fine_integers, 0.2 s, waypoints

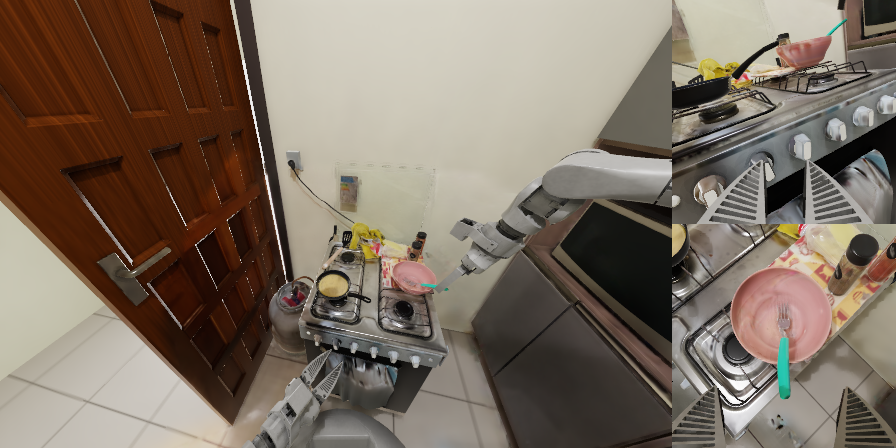R 485 -348 178, 23 16 -96, 57 -82 0, 119. L 342 29 -31, 77 -60 -22, -64 -74 -21, 38. Base. Camera 51 25 665, 85 -1 -53, 0 -100 0
48544,-34776,17807,-28933,-9009,-4060,11862,34223,2925,-3054,20514,-9582,17588,3832,0,0,0

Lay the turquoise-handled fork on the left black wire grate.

48557,-34804,17809,-28937,-9012,-4059,11924,34157,3103,-2939,20508,-9585,17593,3998,-2,-9,-1
